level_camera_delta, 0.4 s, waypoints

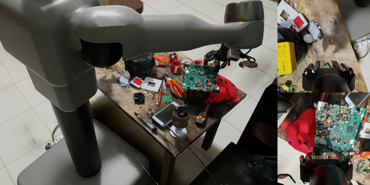R 348 817 926, -14 93 33, -98 -18 9, 74. L -155 889 1031, 12 99 11, -93 15 -35, 37. Camera 947, 0 73 68, 100 0 0

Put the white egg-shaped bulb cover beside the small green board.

R500500500500500500459 L526486463524563503511
